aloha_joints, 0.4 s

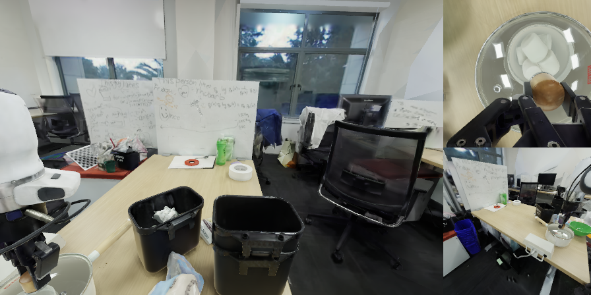R joints 6 3 -10 -148 5 149 -8, 434 -28 123, -4 3 -100, 2 100 3, 37. Camera 301 -423 474, 91 26 -31, 29 -96 4
[0.101, 0.060, -0.170, -2.584, 0.087, 2.597, -0.142, 0.41]

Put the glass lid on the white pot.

[0.103, 0.054, -0.171, -2.594, 0.086, 2.601, -0.140, 0.66]
